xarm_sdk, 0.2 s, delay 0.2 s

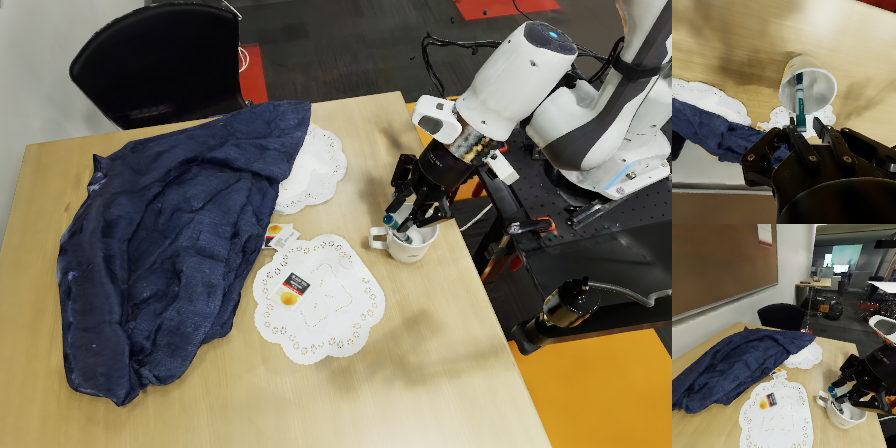R 443 68 124, 46 7 -89, -15 99 -1, 37. Camera 643 422 731, -13 -51 -85, -97 24 0
arm.set_servo_cartesian([442.7, 68.0, 123.8, -179.6, 27.6, -171.0])
arm.set_gripper_position(361)

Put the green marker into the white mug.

arm.set_servo_cartesian([432.5, 67.0, 165.5, -180.2, 27.7, -171.2])
arm.set_gripper_position(482)
